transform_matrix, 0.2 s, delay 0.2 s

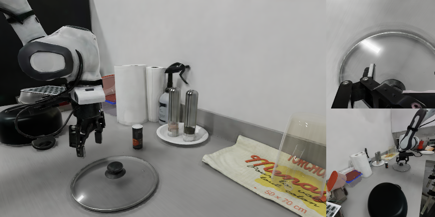R 500 -69 85, 0 0 -100, 85 53 0, 88. Camera 268 -605 399, 67 68 -31, 71 -70 2
matrix: -0.530 0.848 -0.003 0.500 0.848 0.530 0.003 -0.069 0.004 -0.001 -1.000 0.085; gripper: 0.088

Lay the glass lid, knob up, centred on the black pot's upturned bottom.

matrix: -0.523 0.852 -0.005 0.515 0.852 0.523 -0.002 -0.107 0.001 -0.005 -1.000 0.085; gripper: 0.066
